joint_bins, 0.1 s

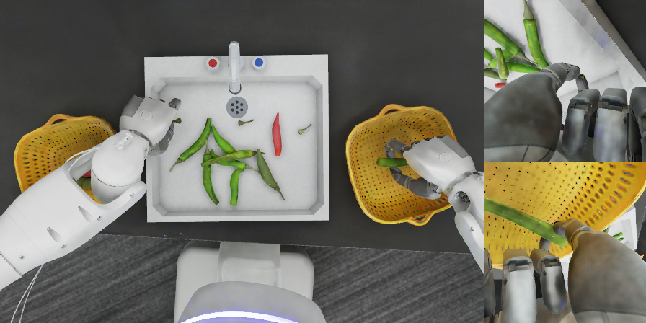R joints 51 -72 9 92 -104 6 11, 423 -305 85, -4 21 -98, -99 -14 0, 14, tips -43 -83 193, -42 -103 192, -24 -75 101, -4 -76 95, 16 -83 86. L joints 86 -45 -29 91 -88 4 -25, 506 154 61, 8 -4 -100, 99 -6 9, 2, tips -39 88 191, -39 96 190, -21 73 101, -1 75 98, 17 80 87. Camera 435 -1 856, -2 1 -100, 1 -100 -1

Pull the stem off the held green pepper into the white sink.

126 130 127 125 127 125 128 37 128 128 128 128 128 128 128 128 128 128 128 128 128 128 128 127 129 128 127 128 127 128 6 128 128 128 128 128 128 128 128 128 128 128 128 128 128 128
